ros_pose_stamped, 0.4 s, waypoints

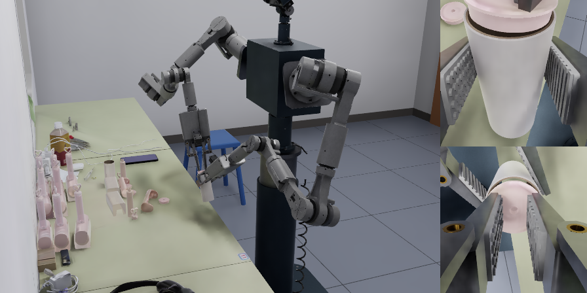R 290 -13 160, -9 23 -97, 98 -17 -13, 16. L 284 4 108, 26 -71 -65, -94 -34 0, 41. Base. Camera 770 1598 846, -30 -89 -34, -95 32 0
right_pose: {position: {x: 0.2904, y: -0.0126, z: 0.1596}, orientation: {x: -0.763, y: -0.634, z: -0.041, w: 0.120}}
right_gripper: {position: 0.0156}
left_pose: {position: {x: 0.2840, y: 0.0039, z: 0.1079}, orientation: {x: 0.745, y: -0.520, z: 0.342, w: 0.240}}
left_gripper: {position: 0.0407}
base: {forward: 0.0000, left: 0.0000, turn_left: 0.000}

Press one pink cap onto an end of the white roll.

right_pose: {position: {x: 0.2904, y: -0.0111, z: 0.1508}, orientation: {x: -0.761, y: -0.636, z: -0.040, w: 0.120}}
right_gripper: {position: 0.0172}
left_pose: {position: {x: 0.2863, y: 0.0034, z: 0.1089}, orientation: {x: 0.744, y: -0.521, z: 0.344, w: 0.240}}
left_gripper: {position: 0.0301}
